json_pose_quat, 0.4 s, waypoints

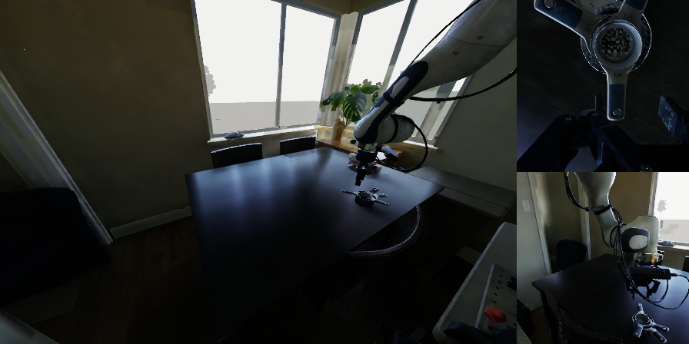R 529 -237 120, -2 -1 -100, -50 87 0, 56. Camera 186 503 504, 79 -41 -46, -47 -89 0
{"arm": {"position": [0.529, -0.237, 0.120], "rotation": [0.010, 0.258, -0.966, 0.002], "gripper": 0.056}}

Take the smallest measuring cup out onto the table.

{"arm": {"position": [0.547, -0.236, 0.066], "rotation": [0.003, 0.266, -0.964, 0.000]}}
